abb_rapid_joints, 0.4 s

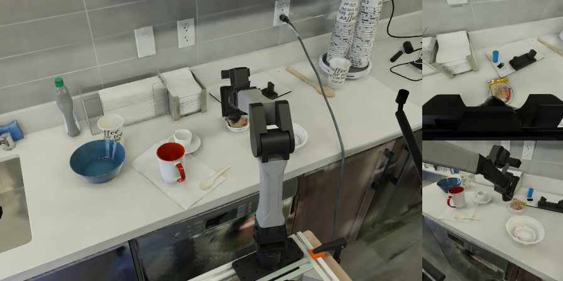R joints -16 104 81 -15 1 1, 479 -141 100, 75 -23 -61, -30 -95 -1, 45. Camera -475 401 921, 68 -33 -65, -44 -90 -1
MoveAbsJ [-16.3,104.0,81.3,-15.0,0.8,1.3], vmax, fine, tool0;
g_MoveTo 45.0;

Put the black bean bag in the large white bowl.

MoveAbsJ [-24.9,98.5,81.5,-25.8,-0.4,0.6], vmax, fine, tool0;
g_MoveTo 38.8;
